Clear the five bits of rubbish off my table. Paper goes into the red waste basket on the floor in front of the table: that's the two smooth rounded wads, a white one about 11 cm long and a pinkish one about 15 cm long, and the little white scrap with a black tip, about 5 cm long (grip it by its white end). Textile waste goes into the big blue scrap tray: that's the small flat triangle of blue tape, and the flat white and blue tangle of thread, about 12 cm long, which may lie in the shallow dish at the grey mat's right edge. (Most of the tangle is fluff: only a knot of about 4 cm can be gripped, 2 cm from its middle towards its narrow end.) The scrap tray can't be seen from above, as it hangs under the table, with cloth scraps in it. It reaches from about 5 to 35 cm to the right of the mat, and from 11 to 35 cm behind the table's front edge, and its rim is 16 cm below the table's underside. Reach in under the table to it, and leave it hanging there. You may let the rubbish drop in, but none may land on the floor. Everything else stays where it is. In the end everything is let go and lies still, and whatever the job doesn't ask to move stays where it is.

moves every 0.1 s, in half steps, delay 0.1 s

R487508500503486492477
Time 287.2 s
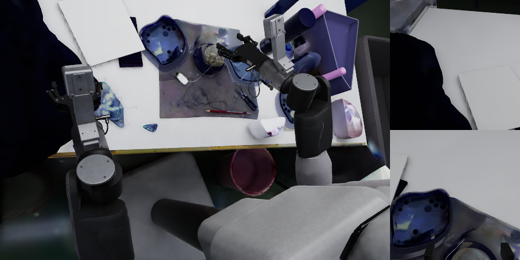C566 R595673348458559569585499553070e661663239 L495669303477556579596500528071e527662178

R473514499503472484478
R473520499505466479486
R477520500507466479500
R479522499505466479500
R479520499505468479500
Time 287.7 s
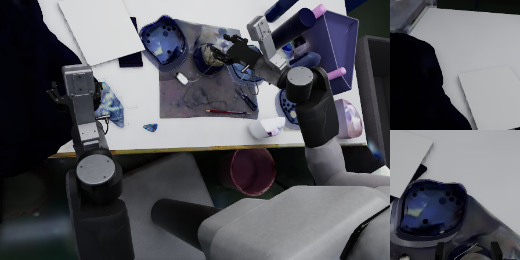C566 R589677347449563559568487572049e672659250 L495669303477556579596500528071e527662178

R479516499507466481500
R478516497507466481500
R484518499505468479500
R482516496505466480500
R486514497507466481500
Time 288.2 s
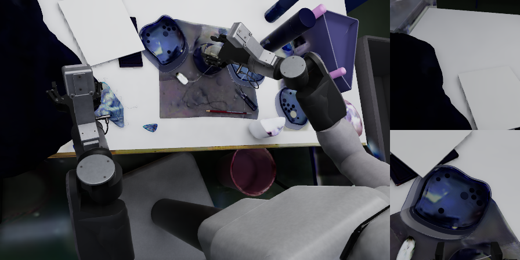C566 R582682345444570545540475588049e680650265 L495669303477556579596500528071e527662178

R488516498507466481500
R487516495507466481500
R489514496507468481500
R491512495507468481500
R492512493507466481500
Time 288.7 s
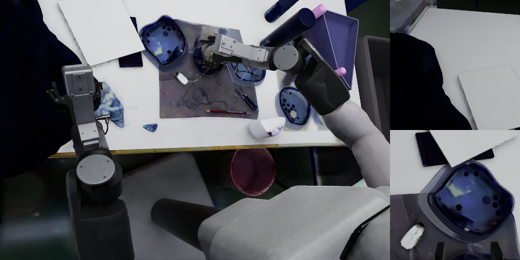C566 R579686342444577531506467594049e682641277 L495669303477556579596500528071e527662178

R492512493506466483500
R492512493504466482500
R494512494504466482500
R493508495506466483500
R492510493506468483500
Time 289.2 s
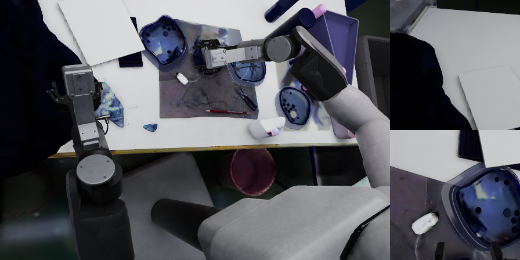C566 R577690339450585517471465589049e679635286 L495669303477556579596500528071e527662178

R491510490506468483500
R491510489506466483500
R493510491506466483500
R493510491505466485500e476472534
R493512489505466485500e476468534
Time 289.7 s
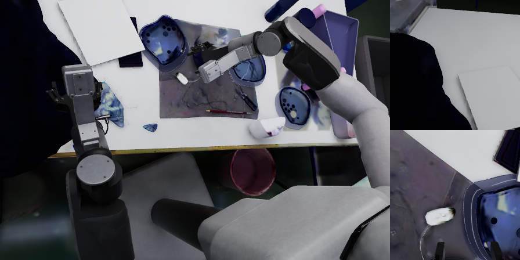C566 R576693336460591507440468574049e673632292 L495669303477556579596500528071e527662178

R498512493506466483500
R498510493506466483500
R494510492506466483500
R495512490505466485500e469470527
R495512490505466485500e471464528
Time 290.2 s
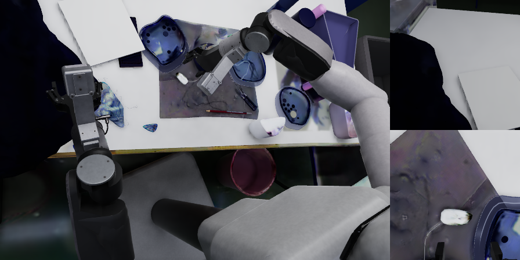C566 R576697332473596500417476550049e666627299 L495669303477556579596500528071e527662178

R502512494508464484500
R500510494508464484500
R501512492505466485500
R498506495503480491500e478468520
R498506495503482491500e478460522
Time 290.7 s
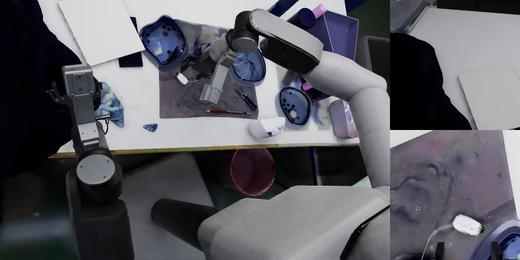C566 R576700330486599498403486522049e659622303 L495669303477556579596500528071e527662178

R504506499505476487500
R499506497503478491500
R499508496504476489500
R505510493505468485500e464464517
R500506494503480491500e471458517
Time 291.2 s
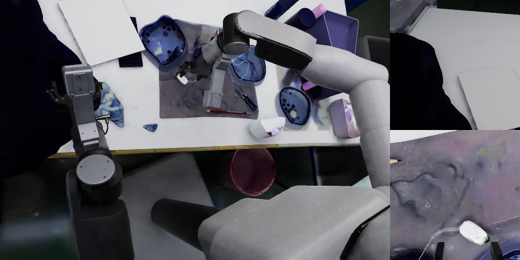C566 R577703328496600499400496501049e654617307 L495669303477556579596500528071e527662178

R502496507504494495500
R499496508
hold
hold
hold
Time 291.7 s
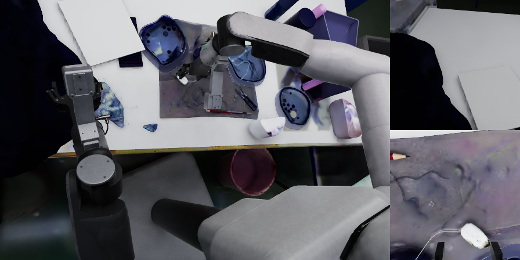C566 R577703328499600500400499495049e650612308 L495669303477556579596500528071e527662178

R498506499
R498512499500502500500
R496516499
R496516499500504500500e483480507
R496516501e480474508
R501512509503502497500
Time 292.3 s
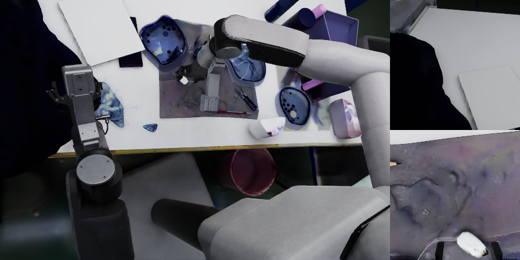C566 R576706327499600499400498497049e649611309 L495669303477556579596500528071e527662178

R498512506
R496510501
R498512499e486486504
R500514500e486484504
R502508505
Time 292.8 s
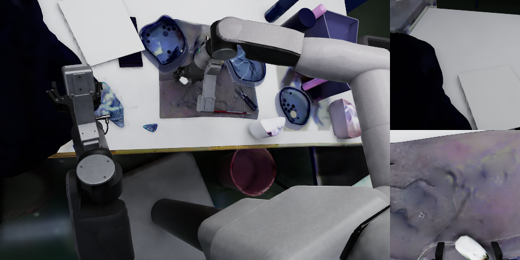C566 R575709328499600500400499498049e646609310 L495669303477556579596500528071e527662178

R501510503
R500514500
R500514500
R501508498e489490502
R501506498e489486502
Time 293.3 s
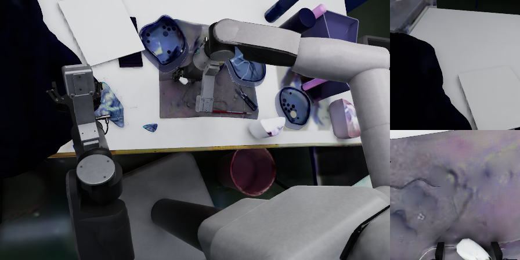C566 R575712328499600500400499498049e644608310 L495669303477556579596500528071e527662178

R501502504
R497504501
R499504502
R500506500
R501506498
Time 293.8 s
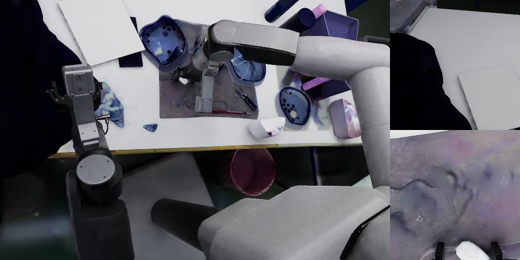C566 R575712328500600500400500498049e643607310 L495669303477556579596500528071e527662178

R501506498
R500506500
R500506500e491492501
R500500500
hold
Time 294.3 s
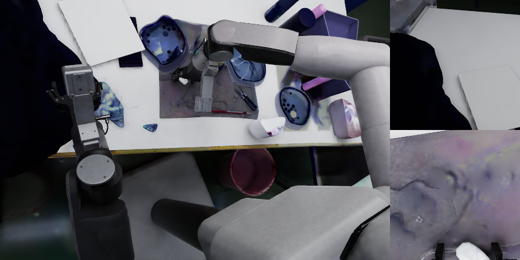C566 R575713328500600500400500498049e642606310 L495669303477556579596500528071e527662178

hold
hold
hold
R499502497500500500472
R499502497500500500472
R499500497500500500482
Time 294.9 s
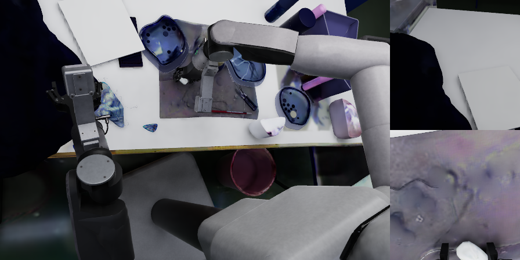C566 R575713329500600500400500498033e642606310 L495669303477556579596500528071e527662178

R500500500500500500495
R500500500500500500495
R500500500500500500495
R500496500500500500505
R500490500
R499476502
R501464504
R498456506
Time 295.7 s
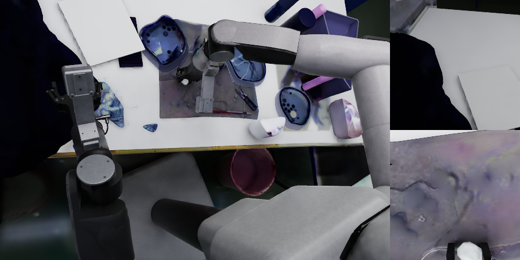C566 R576710328500600500400500498027e643605310 L495669303477556579596500528071e527662178

R499452504
R497468503
R497486503e499484502
hold
R501498504
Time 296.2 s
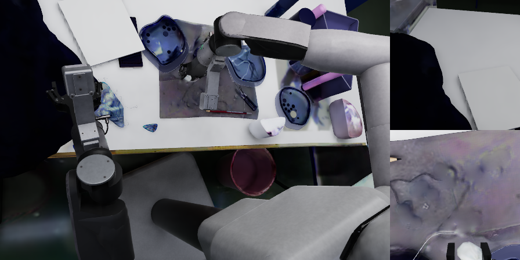C566 R575704328500600500400500498027e645600311 L495669303477556579596500528071e527662178

hold
hold
R519492477495500502500
R535486455492500506500
R546484446492500506500
R531490466
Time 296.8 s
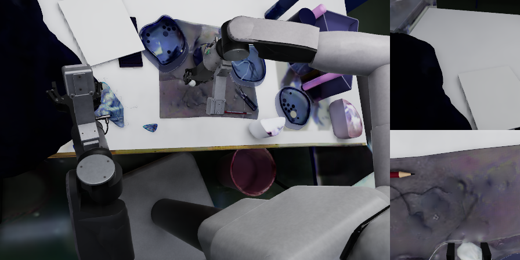C566 R579702322497600497400497498027e650599311 L495669303477556579596500528071e527662178

R531492466495500502500
R537492454492500504500
R549492443490500503500
R531496464e532484492
R531496466495502502500e532486492
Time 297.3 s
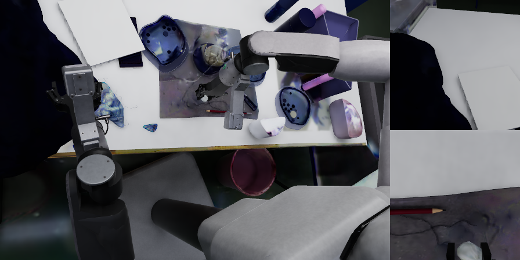C566 R588700311495599491400495498027e662597308 L495669303477556579596500528071e527662178

R539494454495500502500
R548496442492500504500
R530498464
R530498464495502502500
R538498452495502502500
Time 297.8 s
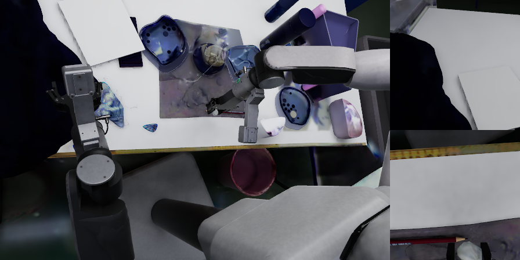C566 R596699301492599486400492498027e671595305 L495669303477556579596500528071e527662178

R548498441491500501500
R530498464
R527500465496502501500
R536500451495502502500
R547500438493502502500
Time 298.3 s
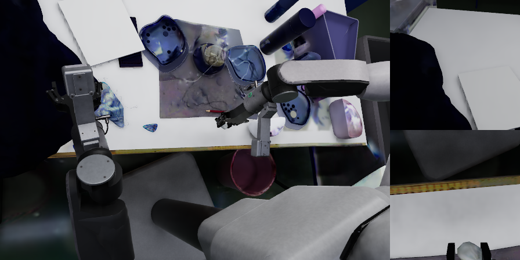C566 R604699290491598481400491498027e680595301 L495669303477556579596500528071e527662178

R531500460
R531502460494500500500
R539504450494500500500
R547506438492502499500
R528502461
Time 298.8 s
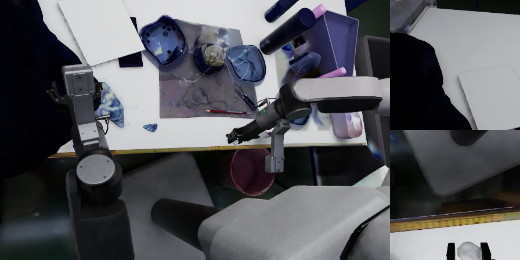C566 R614699278491597477401490499026e690596294 L495669303477556579596500528071e527662178

R530508462
R540514452496502499500
R551518437491504497500
R531512464494502498500
R532518469e523512470
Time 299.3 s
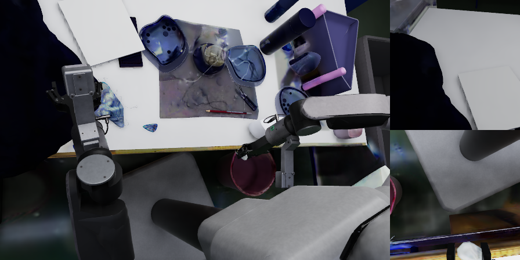C566 R623702267491596474400491501026e697597287 L495669303477556579596500528071e527662178

R542530466499502497500e527514465
R553538451495506496500
R554542460498506495500
R557546469500504494500
R559548476500504494500
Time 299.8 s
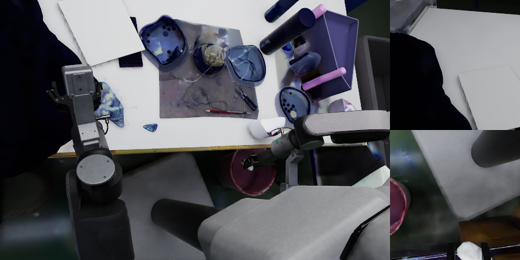C566 R633710260493596474400493502026e702598280 L495669303477556579596500528071e527662178

R540530482
R541532487501504496500
R548542491505504498500
R562550486504504495500
R540532488
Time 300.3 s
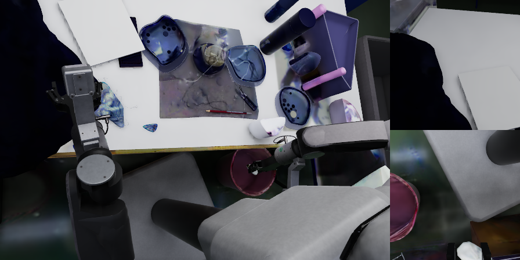C566 R644720257494597477400495504026e704599277 L495669303477556579596500528071e527662178

R541530491502504494500
R551540494506504496500e507508486
R563550490504502495500e507510486
R545530486
R547530487501502496500
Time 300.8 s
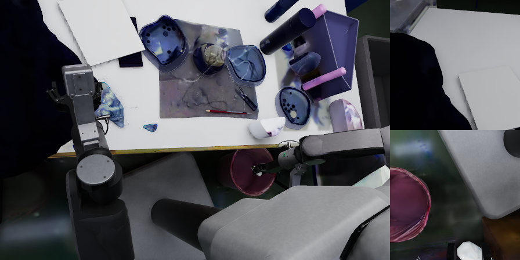C566 R655729256496598481400497506026e705600275 L495669303477556579596500528071e527662178

R552538497507504498500
R568546494506504494500
R543528492
R541528493503500497500
R552536497507500498500
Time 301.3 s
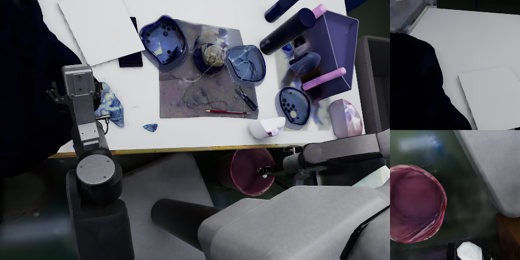C566 R665738256498599486400499508026e705602275 L495669303477556579596500528071e527662178

R570542495506500496500
R545526492
R544526496505500498500
R553534499507502498500
R572540495506500496500e500522494
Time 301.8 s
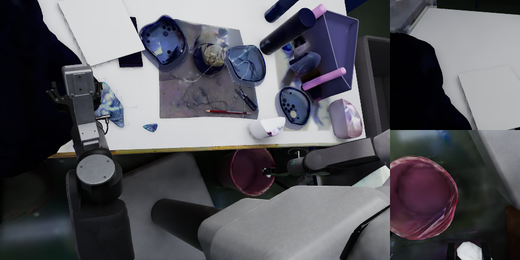C566 R677746256498600492400499508026e704605276 L495669303477556579596500528071e527662178

R544524494e503514492
R546524495503500497500
R554532502507500498500
R571538503508500496500
R546522497
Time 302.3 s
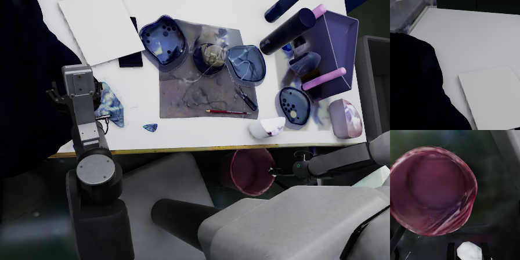C566 R690754257500600498400500508026e703609276 L495669303477556579596500528070e527662178

R546522501503500497500
R554530510507500498500
R566534510508498496500
R546522503
R537518502503498497500
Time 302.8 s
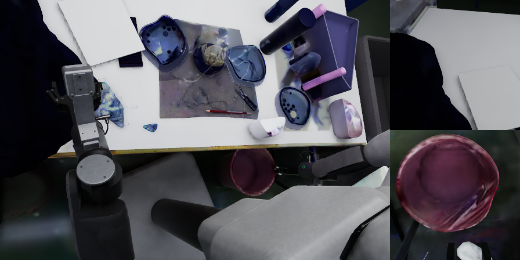C566 R702760259501600503400501508026e701615276 L495669303477556579596500528070e527662178

R534518505
R534516505503500497500
R528512505
R520510505503500499500
R517510506
